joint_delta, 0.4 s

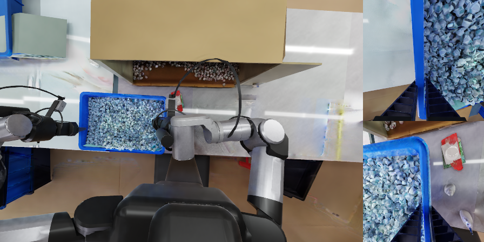R joints -72 -26 60 -116 -60 89 9, 275 84 165, 18 30 -94, -1 -95 -31, 16. L joints -29 116 -58 -102 131 55 106, 223 443 163, 0 -27 -96, -1 -96 27, 15. Camera 303 7 936, -3 0 -100, 6 -100 0

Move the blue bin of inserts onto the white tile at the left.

R494544521543523485501484 L505478489559501517538485
